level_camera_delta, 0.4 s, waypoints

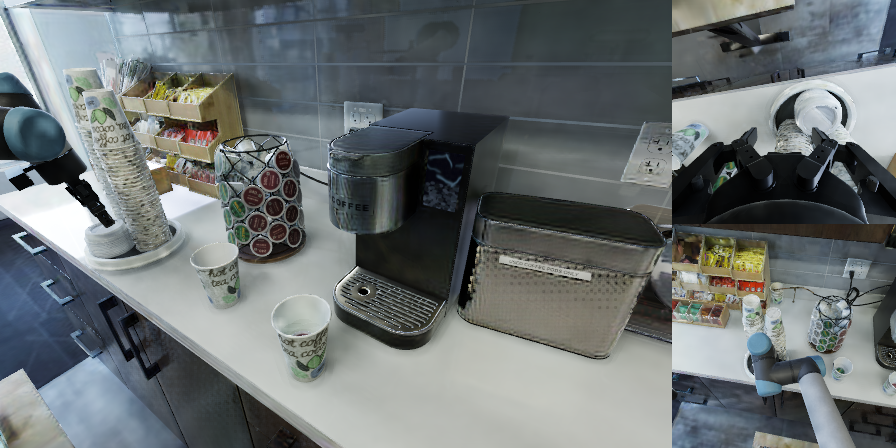R -531 322 649, 20 97 14, -72 5 69, 85. Camera 457, -2 48 88, 100 3 0

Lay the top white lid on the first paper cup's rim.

R446507540502502505501
